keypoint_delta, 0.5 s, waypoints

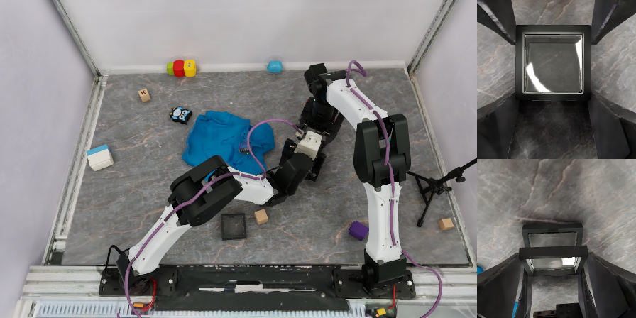R 207 907 590, 11 98 15, 87 -2 -50, 69. L 177 935 538, 45 33 83, 88 1 -48, 69. Camera 953, -3 87 49, 100 3 0

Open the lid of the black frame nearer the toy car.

R499490498500501490493501494 L500500500496500502504500498
